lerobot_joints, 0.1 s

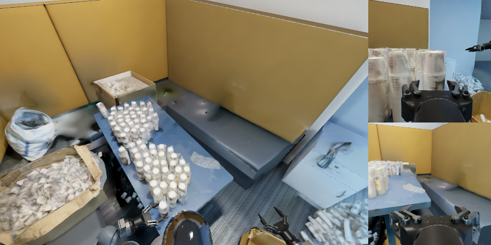R joints -94 71 101 117 29 -27 -76, 300 -439 434, 88 40 -26, 42 -91 2, 103. L joints 124 -55 -63 -136 -40 -5 48, 256 129 397, 56 -82 -14, -83 -56 0, 71. Camera -59 21 1431, 70 4 -71, 9 -100 4
{"right_j1.pos": -94.2, "right_j2.pos": 70.6, "right_j3.pos": 100.8, "right_j4.pos": 117.2, "right_j5.pos": 28.6, "right_j6.pos": -27.2, "right_j7.pos": -75.5, "right_grip.pos": 100, "left_j1.pos": 124.4, "left_j2.pos": -54.5, "left_j3.pos": -63.2, "left_j4.pos": -136.5, "left_j5.pos": -39.6, "left_j6.pos": -5.2, "left_j7.pos": 48.1, "left_grip.pos": 69}

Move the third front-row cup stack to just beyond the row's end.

{"right_j1.pos": -94.2, "right_j2.pos": 70.6, "right_j3.pos": 100.8, "right_j4.pos": 117.2, "right_j5.pos": 28.6, "right_j6.pos": -27.2, "right_j7.pos": -75.5, "right_grip.pos": 100, "left_j1.pos": 125.4, "left_j2.pos": -55.2, "left_j3.pos": -64.9, "left_j4.pos": -136.3, "left_j5.pos": -40.4, "left_j6.pos": -5.7, "left_j7.pos": 49.6, "left_grip.pos": 70}
